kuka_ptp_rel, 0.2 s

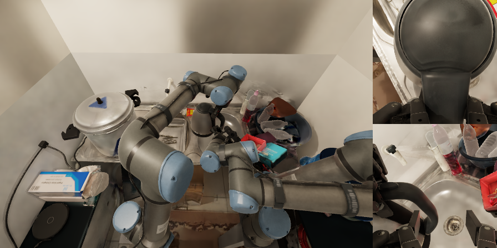R joints -7 -63 -127 -110 32 153, 379 -139 295, 81 -37 -46, -57 -70 -43, 58. L joints -122 -110 -71 -90 104 -94, 501 -92 294, 11 20 -97, 88 -48 0, 38. Camera -129 42 951, 65 3 -76, 3 -100 -1

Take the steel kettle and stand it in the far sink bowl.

R: PTP_REL {A1 -2.20, A2 -3.13, A3 -1.02, A4 7.74, A5 -0.93, A6 -3.97}
R: GRIP(57.9)
L: PTP_REL {A1 -0.35, A2 -1.19, A3 1.48, A4 -0.28, A5 -0.01, A6 0.25}
L: GRIP(0.2)
